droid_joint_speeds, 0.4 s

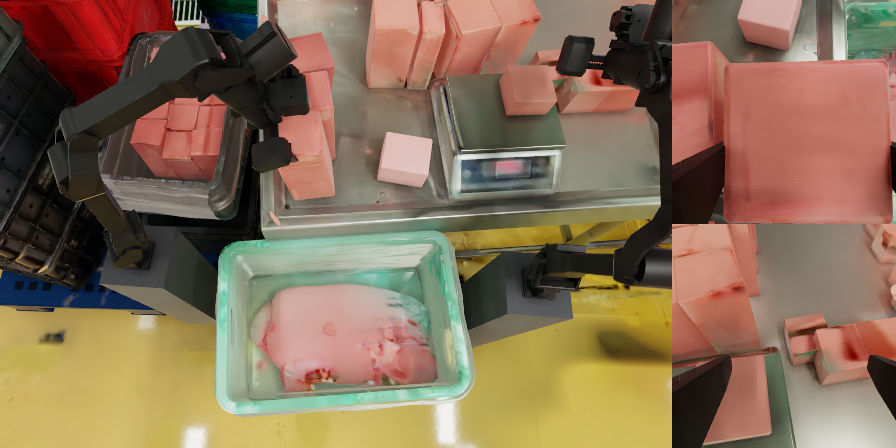R joints -1 73 85 -52 1 1, 355 -445 270, 77 -2 -64, -2 -100 0, 86. L joints -60 98 112 -79 8 19, 170 98 224, 8 -43 -90, -99 -16 -2, 83. Camera -246 -2 916, 35 1 -94, 7 -100 1

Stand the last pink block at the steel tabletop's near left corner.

[0.00, 0.00, 0.00, 0.00, 0.00, 0.00, 0.00, -0.07, 0.32, 0.30, -0.25, -0.12, -0.02, 0.50]
